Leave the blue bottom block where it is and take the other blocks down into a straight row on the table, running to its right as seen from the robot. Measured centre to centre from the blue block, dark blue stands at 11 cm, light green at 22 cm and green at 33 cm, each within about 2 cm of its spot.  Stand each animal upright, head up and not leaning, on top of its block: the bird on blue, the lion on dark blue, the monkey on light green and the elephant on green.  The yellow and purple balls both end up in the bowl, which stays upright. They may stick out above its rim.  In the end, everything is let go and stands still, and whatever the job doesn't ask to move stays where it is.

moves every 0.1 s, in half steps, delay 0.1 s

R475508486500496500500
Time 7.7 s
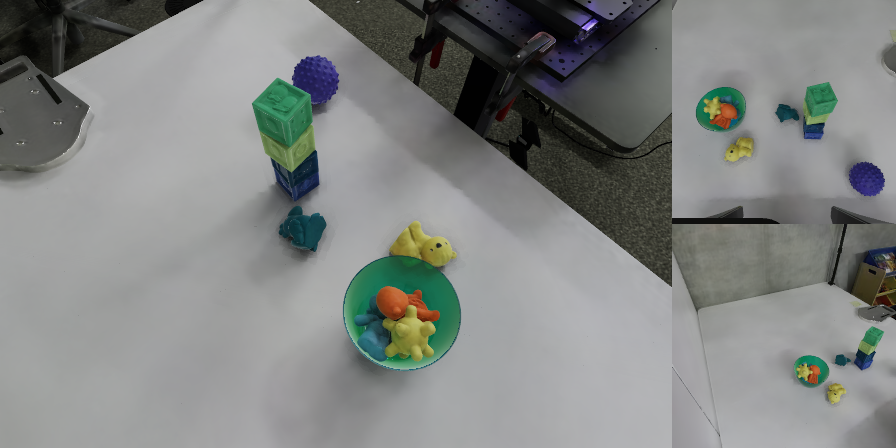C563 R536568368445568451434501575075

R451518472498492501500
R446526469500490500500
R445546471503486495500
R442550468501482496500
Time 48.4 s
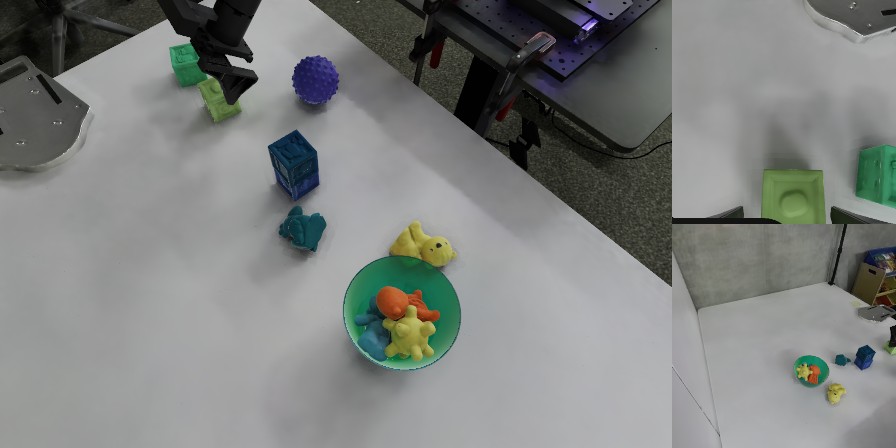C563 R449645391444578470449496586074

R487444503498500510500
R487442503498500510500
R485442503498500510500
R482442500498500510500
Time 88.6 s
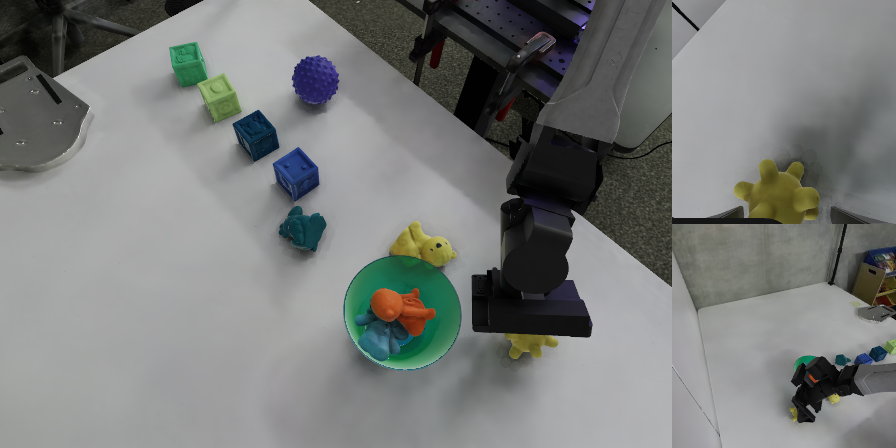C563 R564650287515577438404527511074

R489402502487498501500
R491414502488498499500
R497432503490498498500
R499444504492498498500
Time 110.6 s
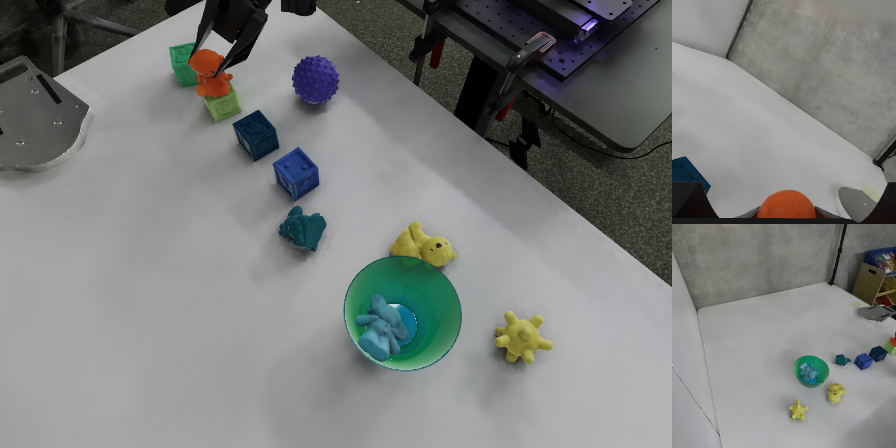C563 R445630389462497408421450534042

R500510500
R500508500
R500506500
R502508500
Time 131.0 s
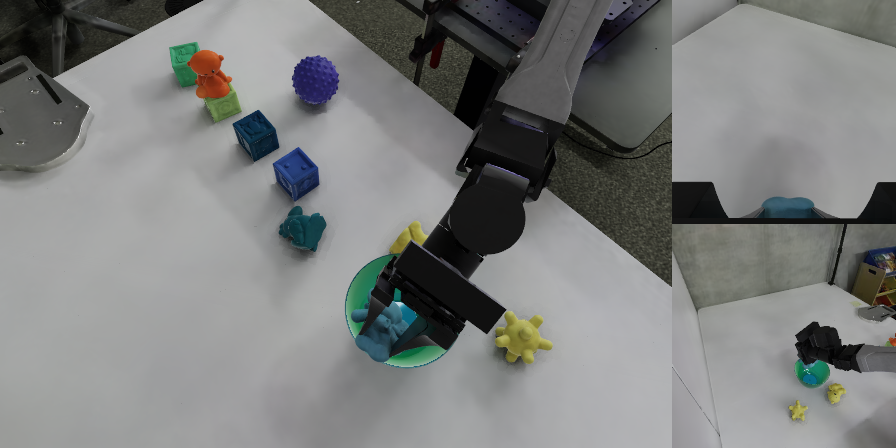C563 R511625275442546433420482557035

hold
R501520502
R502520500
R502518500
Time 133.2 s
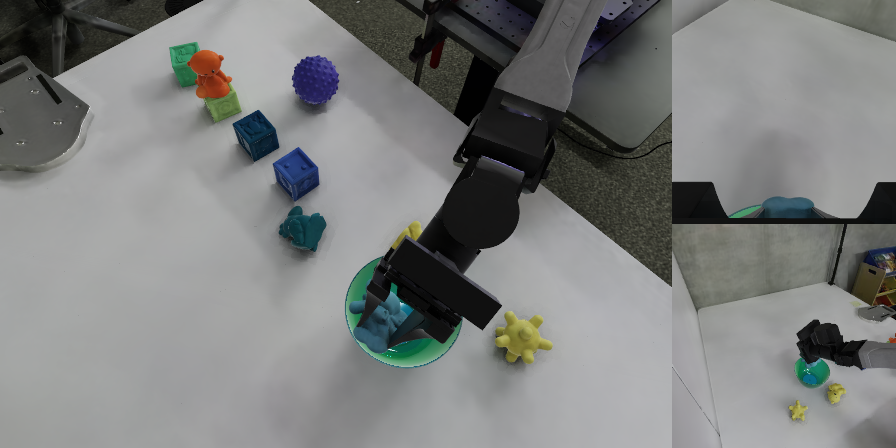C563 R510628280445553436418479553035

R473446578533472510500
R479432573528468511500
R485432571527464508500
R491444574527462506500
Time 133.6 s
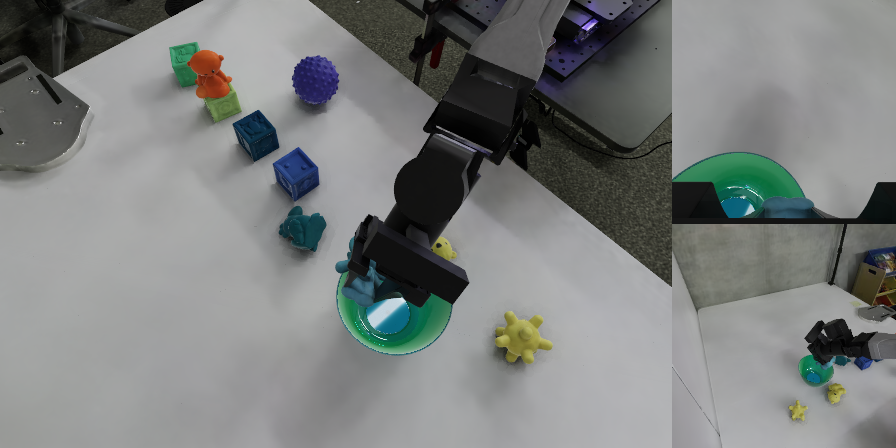C563 R507631294453568444412471538035

R494456577528460505500
R497466582529458501500
R503470581525458500500
R504470579521456499500
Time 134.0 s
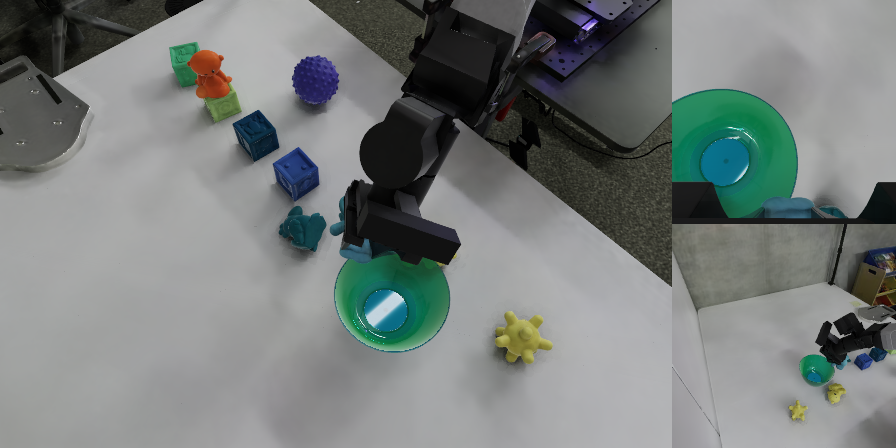C563 R507631309466580451406471517035

R503462550512466503500
R505464547510464500500
R511470556511462496500
R512468546507468497500
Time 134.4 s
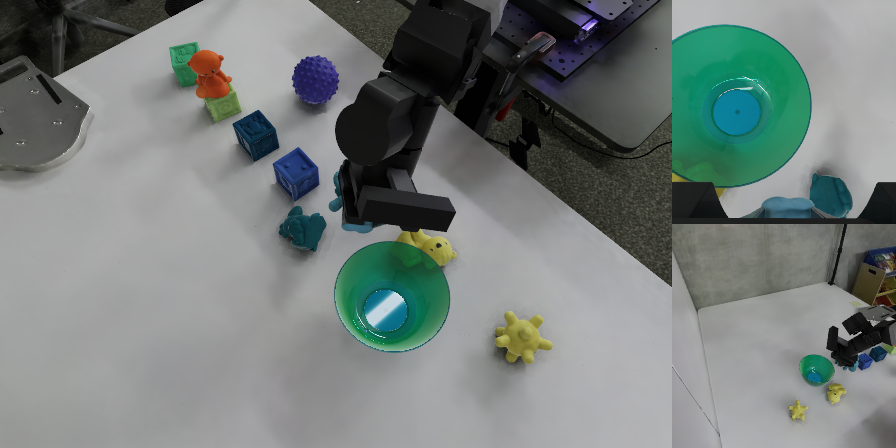C563 R508634320479588457403476499035

R506472551505468497500
R512476560506464493500
R514474546503468495500
R513478548501466494500
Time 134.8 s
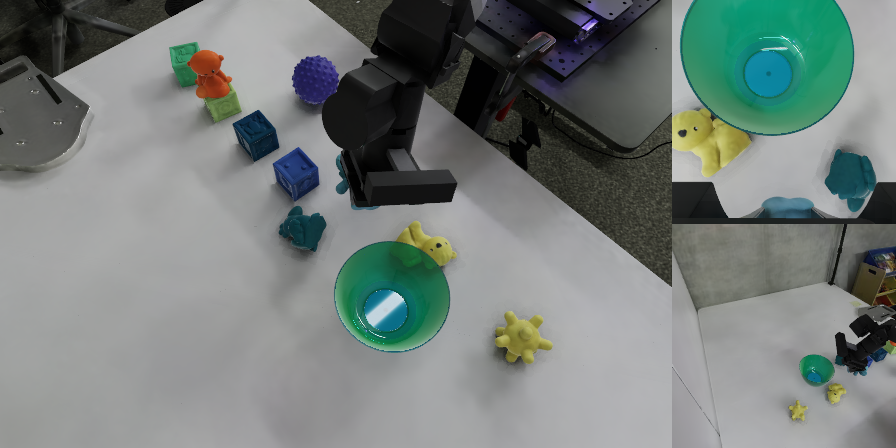C563 R511636330492592462402485484035

R518484554500462492500
R518482545499468494500
R518486547496466491500
R523490549495464488500
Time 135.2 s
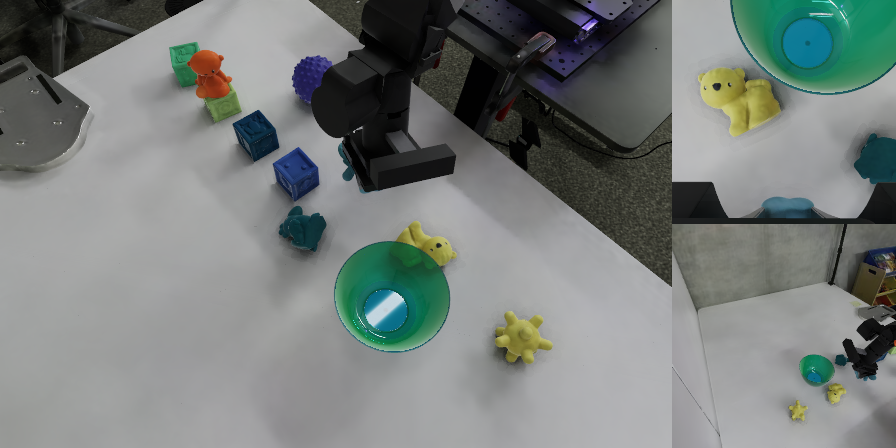C563 R514640339506594465405495470035

R523488540494468490500
R519494533492472492500
R517494525489474493500
R519500525490476491500
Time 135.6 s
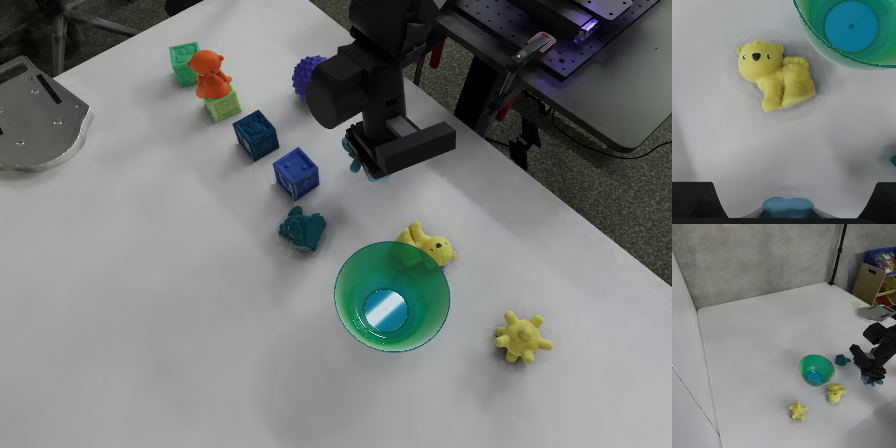C563 R517643346518592467409503459035

R518504527492480492500
R512500517493486496500
R512506511496490499500
R511510507498492500500
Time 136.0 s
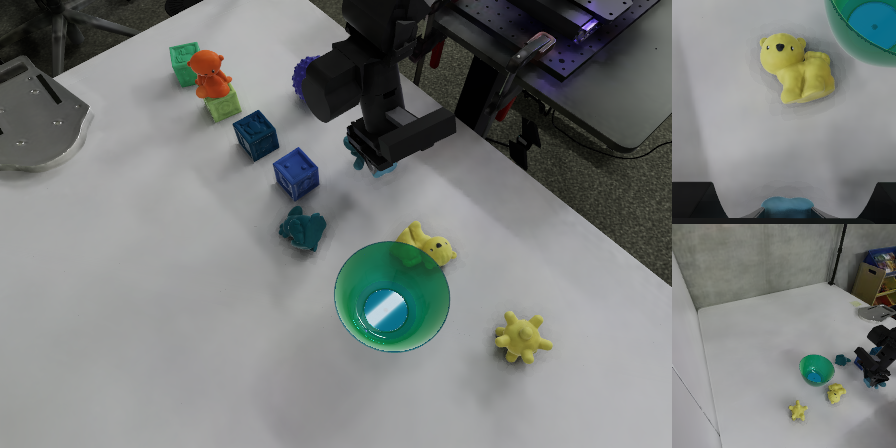C563 R519644349525590465412506453035

R509512506498494501500
R507518506498494501500
R510522509
R510524509
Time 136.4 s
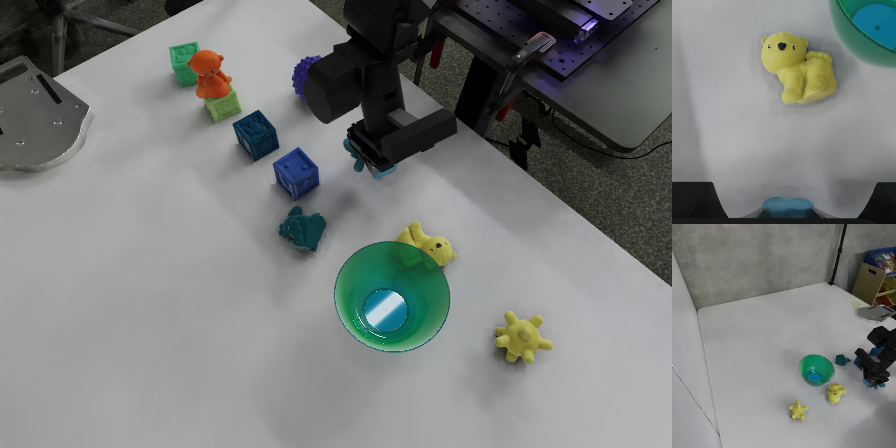C563 R519645349524590464413504451035

R512526509
R514522511
R512516509
R510510509
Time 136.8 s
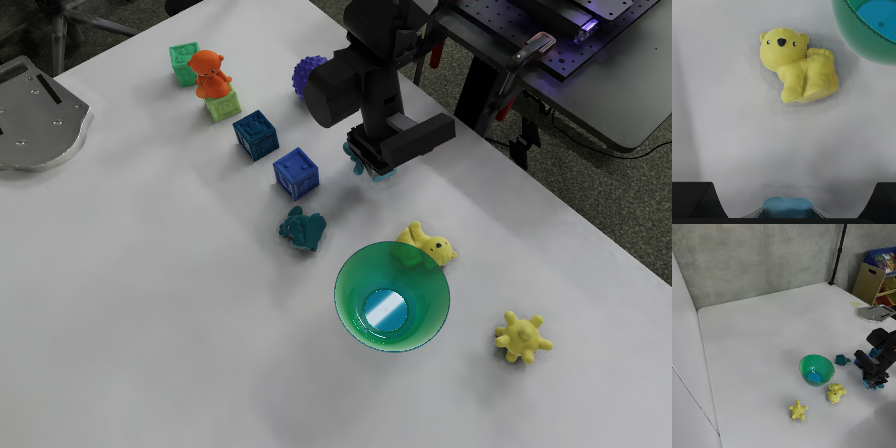C563 R519647349524590464413504451035

R510508509
R510508509
R510508509
R507506506
hold
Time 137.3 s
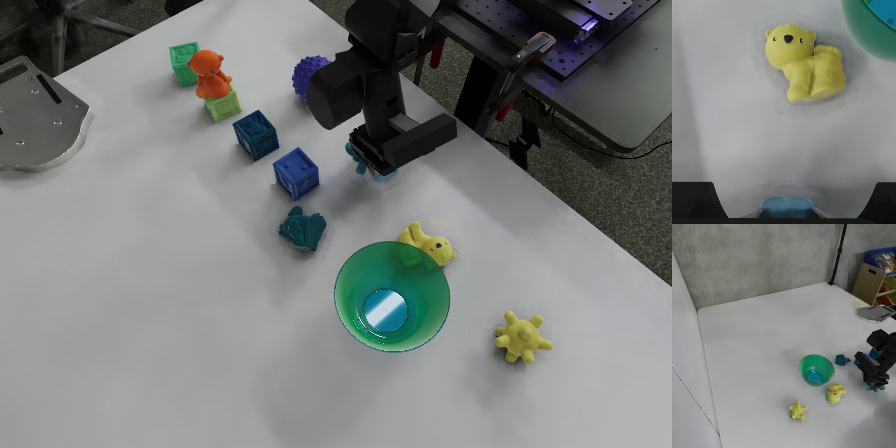C563 R520649350525590465413505450035

hold
hold
hold
hold
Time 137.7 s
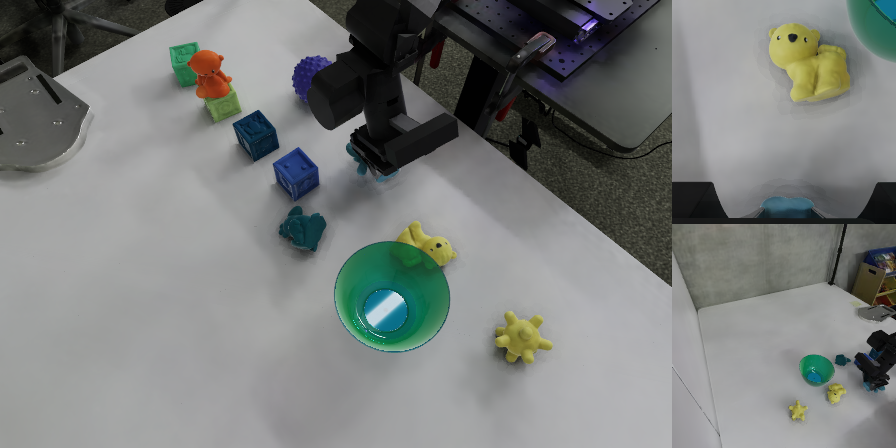C563 R520649350526590465414505449035

hold
R500502500503500505500
R500508502504498511500
R501510504507496514500
R499508506510496517500
R494502499508496516500
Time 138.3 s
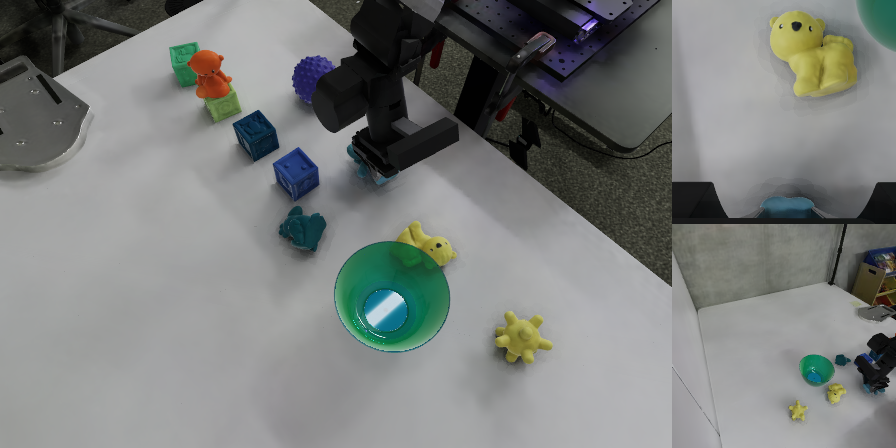C563 R520652351523591466414503449035

R493500494507496514500
R493498496506498510500
R492500498504500507500
R497504497503500507500
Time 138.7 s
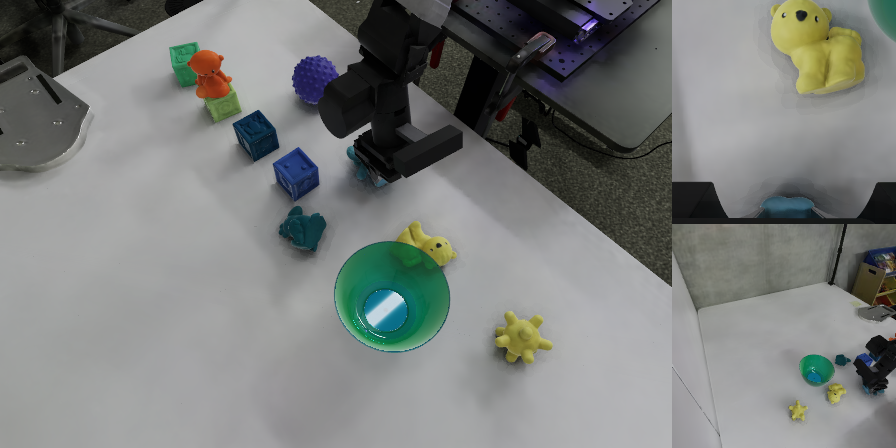C563 R520654351520592468415500448035

R499506498503500505500
R501508502505498503500
R502506500505498503500
R502506500505500503500
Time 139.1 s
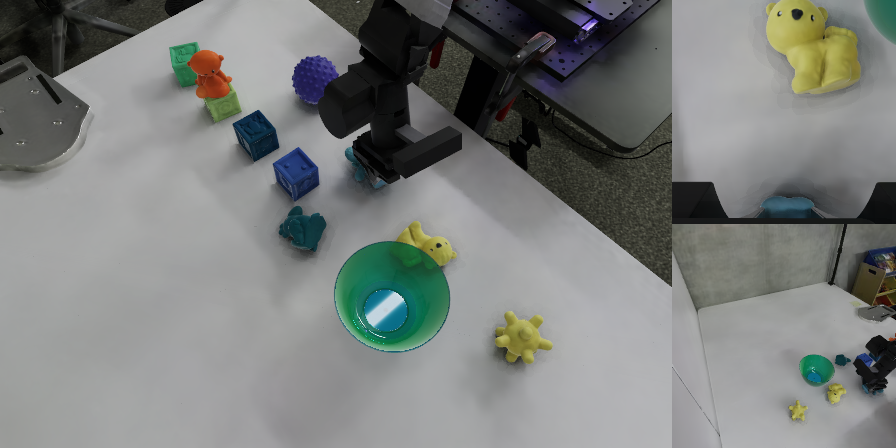C563 R519654350518592467415498448035

R501506502506500501500
R501506502506500501500
R502506500506498501500
R502504500506500501500
R502504500
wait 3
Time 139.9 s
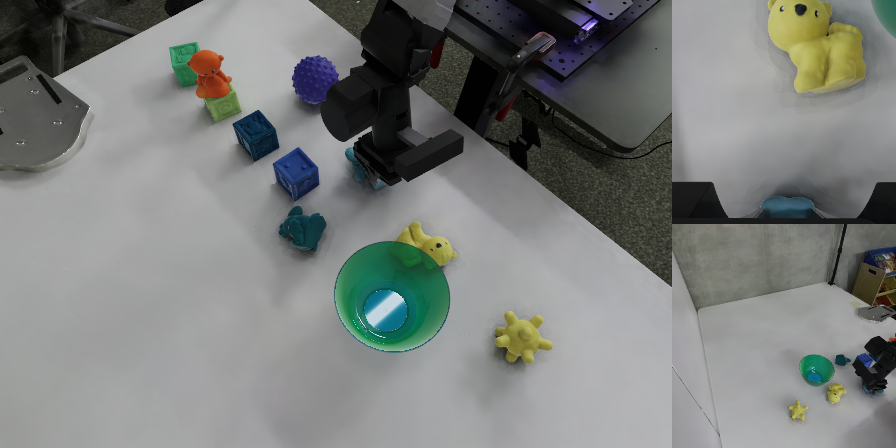C563 R520655350518593469415498447035

hold
R497498497
hold
R499498498500500500524
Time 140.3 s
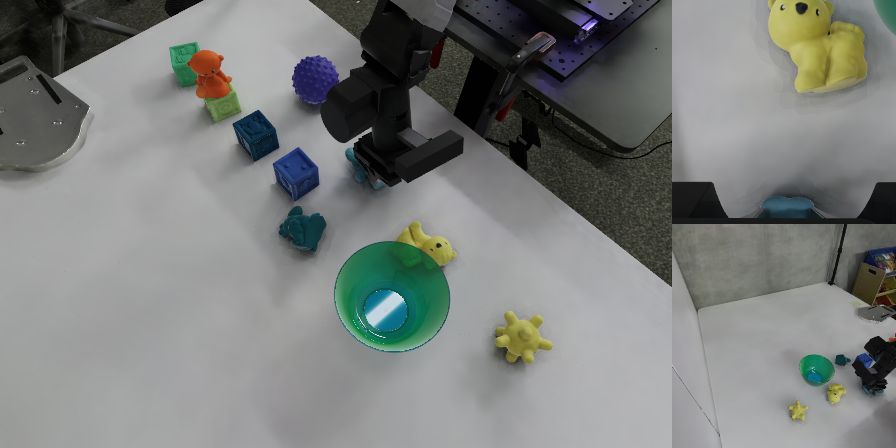C563 R520655350518593469415499447035

R498498500500500500524
R499498498500500502516
R497496497
R497496497
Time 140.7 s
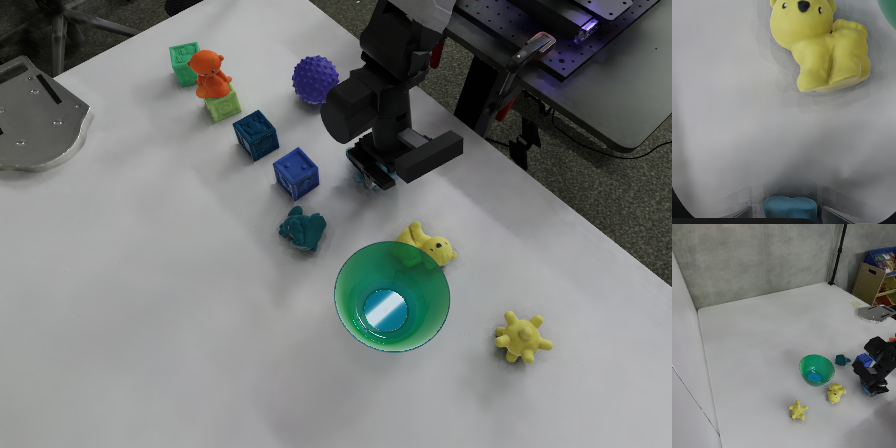C563 R520655351518594470415500448059

R497496497
R495486497
R493474494497500503500
R493462496
R492450498
R490432498495500505500
R483414494492500506500
R480408491492500508500
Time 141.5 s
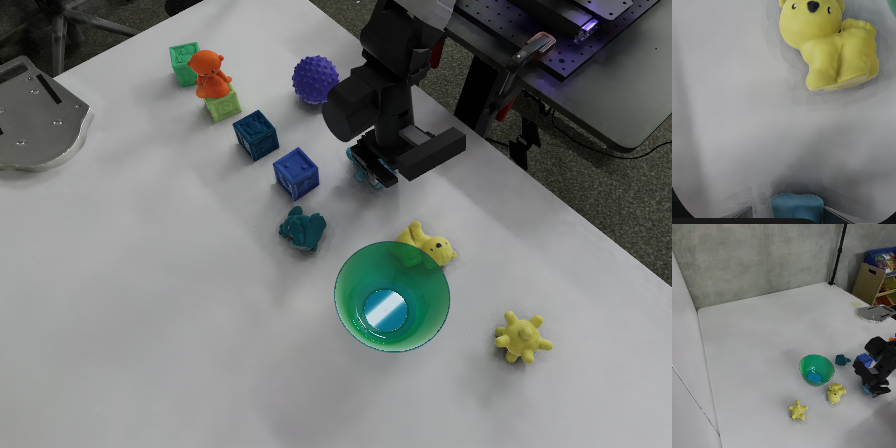C563 R521653352520594472415503448059

R478414491492500508500
R480428491492500508500
R481438493492500508500
R481448493492498508500
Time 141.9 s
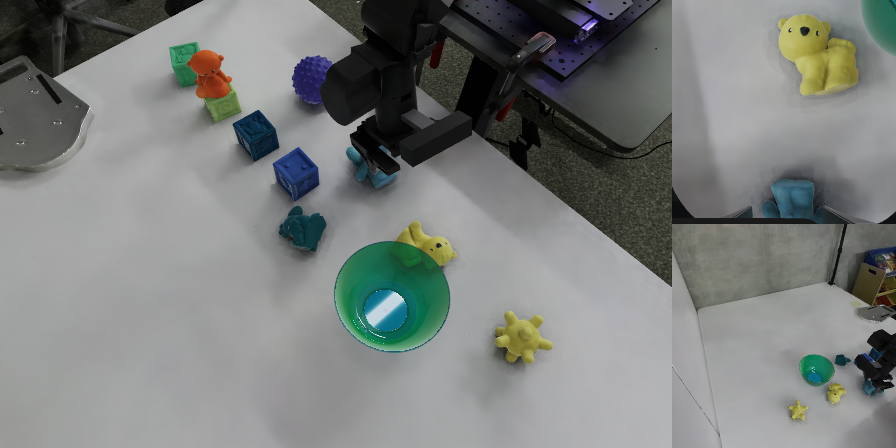C563 R521646352520594471415502448059

R483454494492498506500
R483458494492498506500
R481460491492500508500
R481460491492500508500
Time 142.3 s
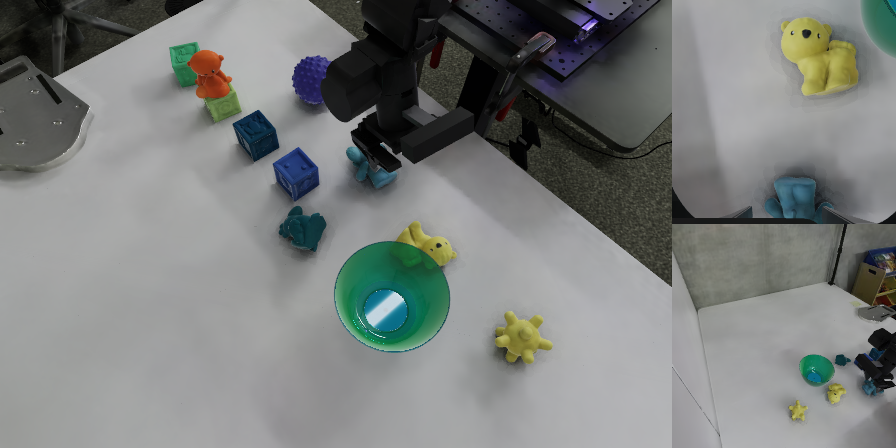C563 R521645352520594472415503448059

R481460491492498508500
R483466492492498506500
R488478497495500503500
R496494501
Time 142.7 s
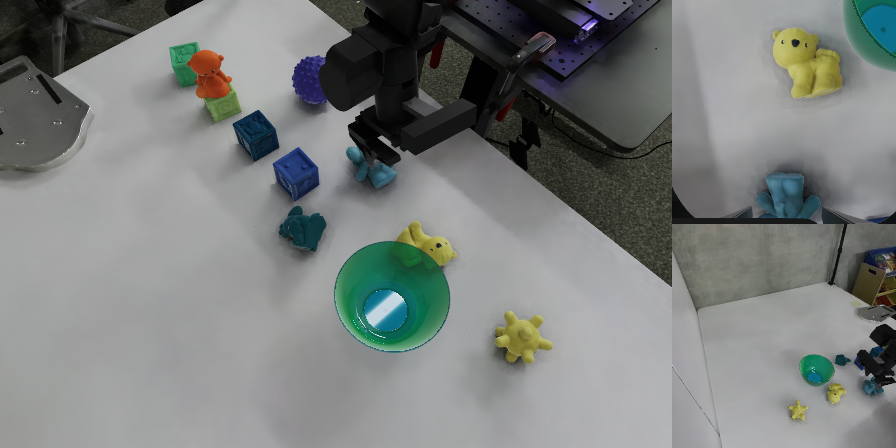C563 R519640351517594469415498447059

hold
R504502499
R504502499
R504502499
hold
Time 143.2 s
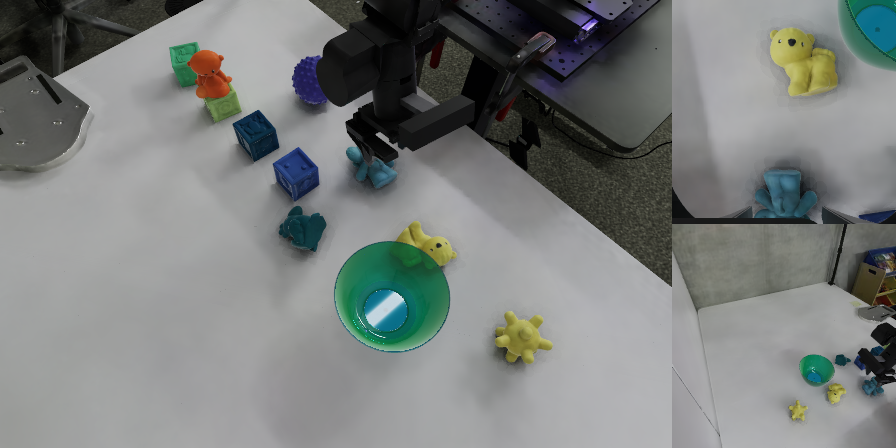C563 R519639351517593468415498448059

hold
hold
R497494512498512491500
R495486521496524483500
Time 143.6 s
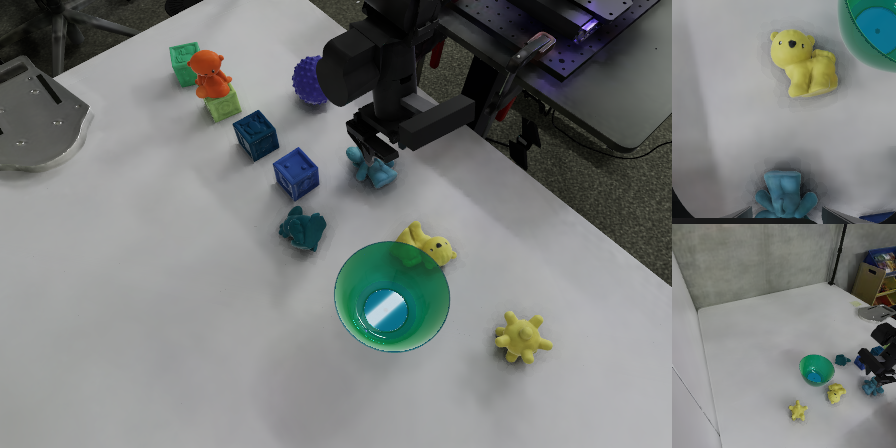C563 R519639351518593468415498448059

R487482528493536476495
R484482525490542473495
R487486522490544471493
R493494519489544469500
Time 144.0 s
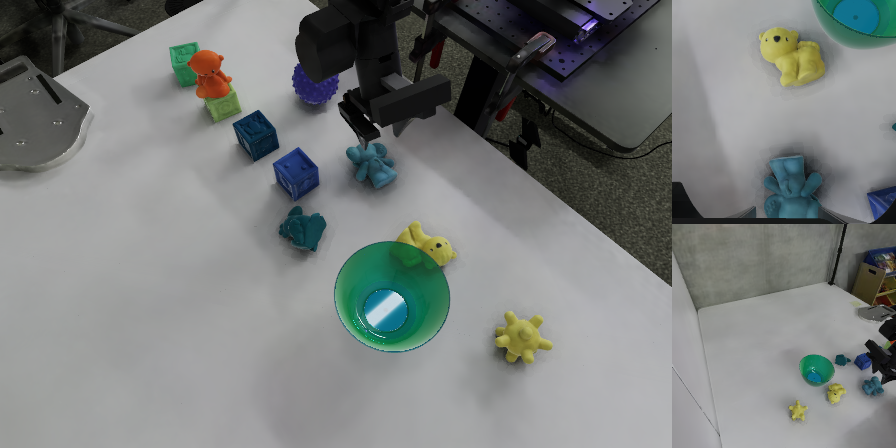C563 R517636356522590462408506462053

R494502517489544467500
R497510520492544463500
R497518520493544461500
R499528520493544459500
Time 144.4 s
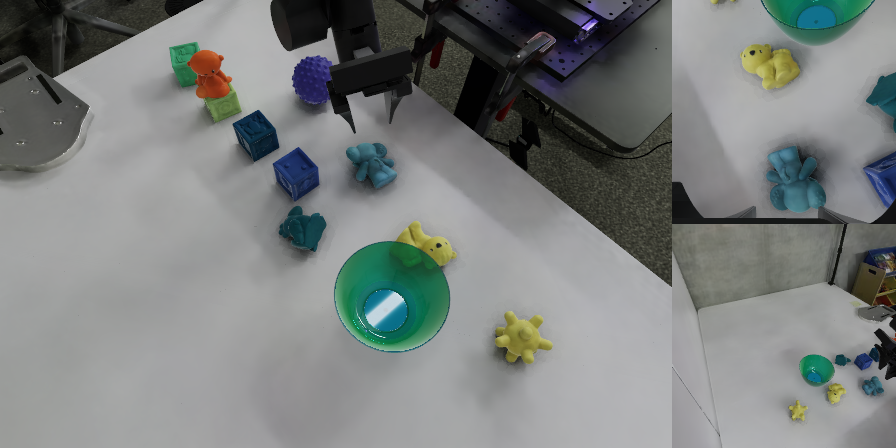C563 R513632360523584451403516481052

R501536523492544455500
R501538523492544455500
R497538520492542457500
R500538516493536459500
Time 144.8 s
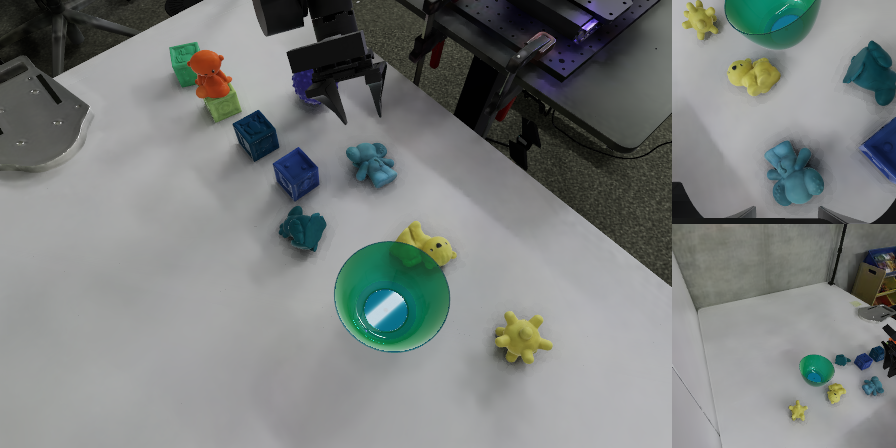C563 R510633364525577441405531501052

R504536511494530466500
R506536508495524470500
R508536508496520472500
R504540507498518475500
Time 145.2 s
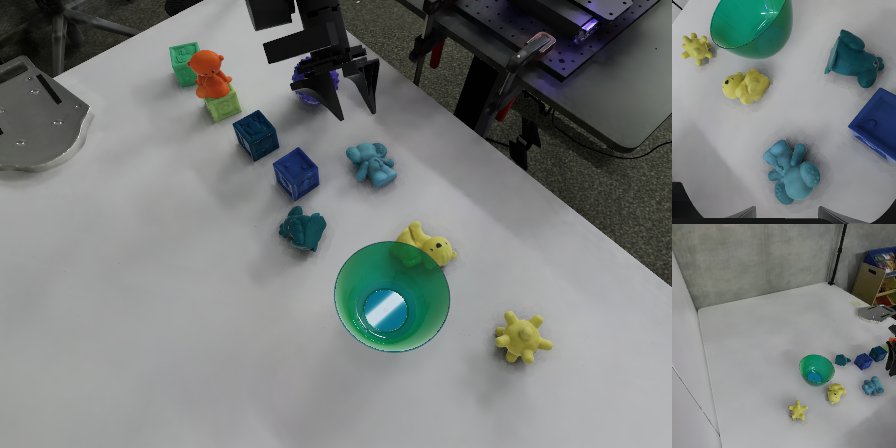C563 R509634366525571434411543512052

R504542509498518475500
R504542511498518475500
R506538510499514479500
R509534506502510482500
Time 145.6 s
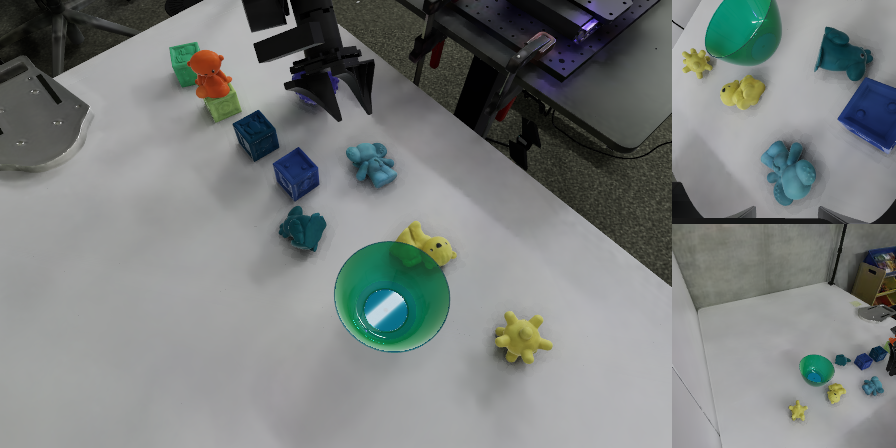C563 R508636367525567430415550518052

R510530500503506486500
R510530500503504488500
R512532501503504488500
R512532501503504488500
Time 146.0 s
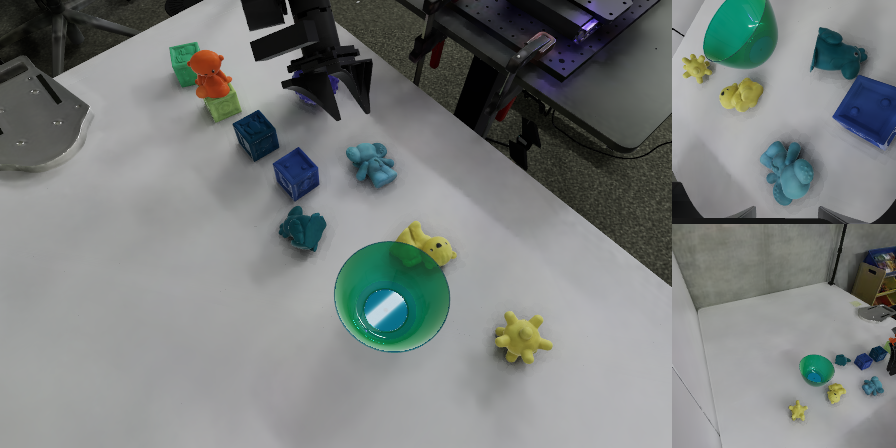C563 R507636368525566429417552519052

R512528503502502490500
R508518502501502494500
R502506500
hold
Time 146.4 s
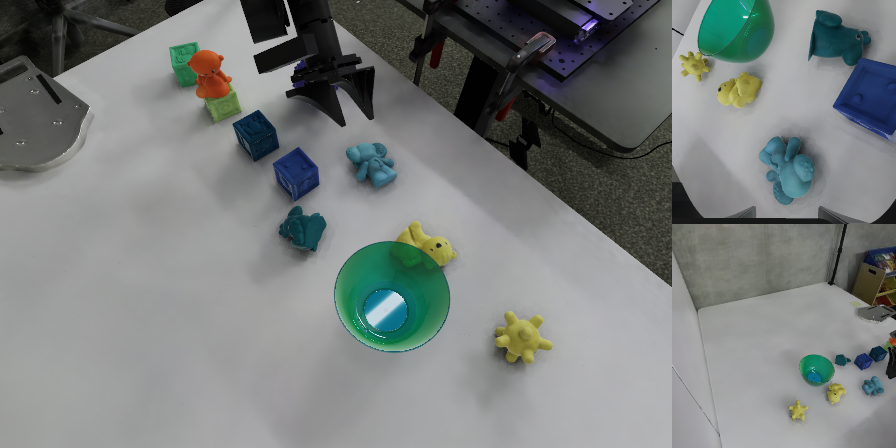C563 R509640368527566430420556521052

hold
R504518484500500498495
R509532471501500496495
R513540470500500492495
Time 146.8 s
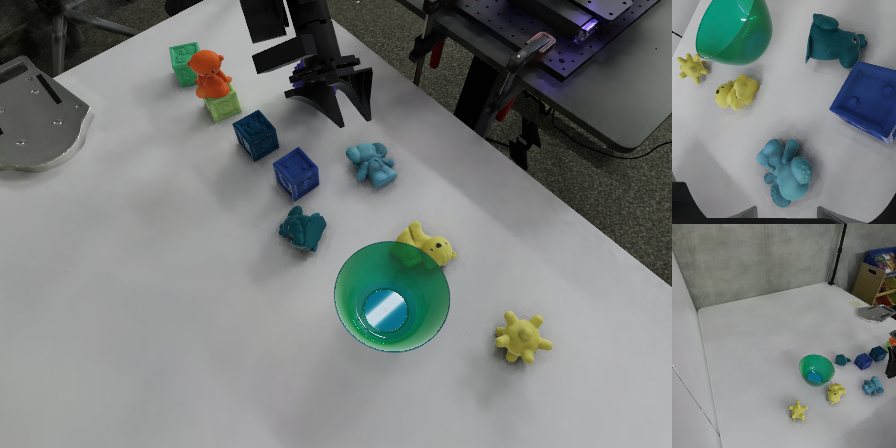C563 R508641367526566429419555522048

R520540470502498492500
R515532473
R507524477
R508520483
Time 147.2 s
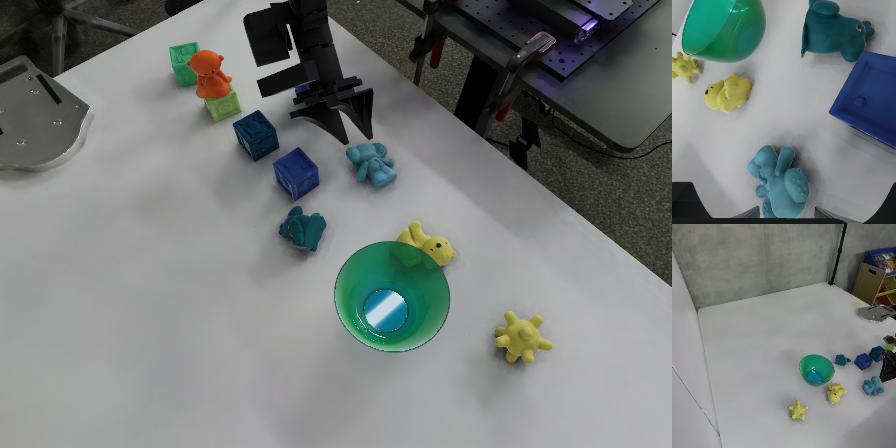C563 R509647364527565429421557522046

R511516488
R511516488
R511516488
R513520489
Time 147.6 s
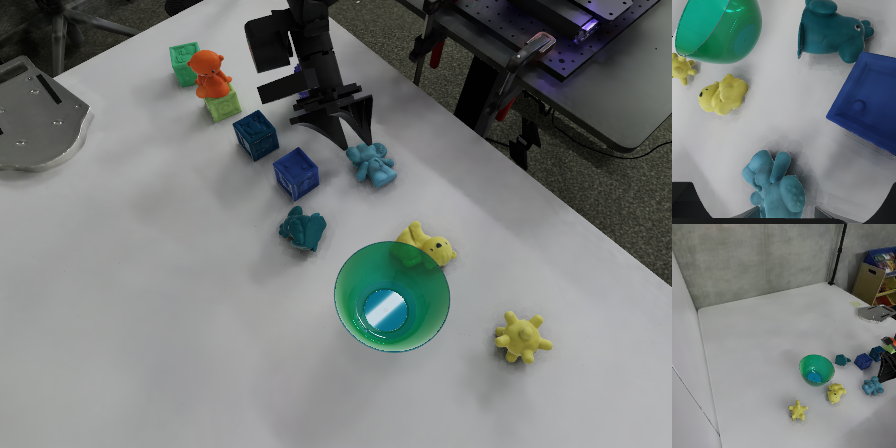C563 R509649362527565429421557522046

R515522487
R515518489
R514512491
R514508495
